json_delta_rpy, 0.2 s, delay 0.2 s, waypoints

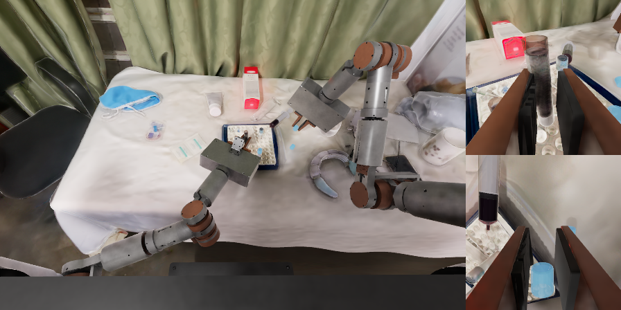R 618 -218 98, 17 22 -96, -55 -79 -27, 15. L 552 -42 96, 86 -44 -26, -46 -89 -1, 12. Base. Head 0 58. Camera 154 1 646, 53 -1 -84, 0 -100 1

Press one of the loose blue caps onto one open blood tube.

{"right": {"position": {"x": -15.3, "y": 24.8, "z": 22.9}, "rotation": {"roll": 9.2, "pitch": -9.8, "yaw": 17.7}, "grip": 0.00}, "left": {"position": {"x": -13.7, "y": 4.9, "z": 32.9}, "rotation": {"roll": -0.2, "pitch": 0.6, "yaw": -13.0}, "grip": 0.00}}
